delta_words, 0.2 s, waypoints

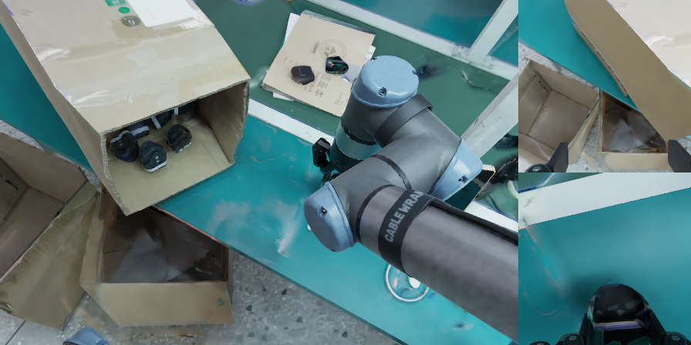R 173 687 340, 0 100 1, 75 0 -66, 51. L -393 336 247, -5 88 47, 100 2 6, 88. Camera 756, 2 88 47, 100 -3 0

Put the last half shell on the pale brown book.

R left 11 up 6 away 73 ccw 13 close 40
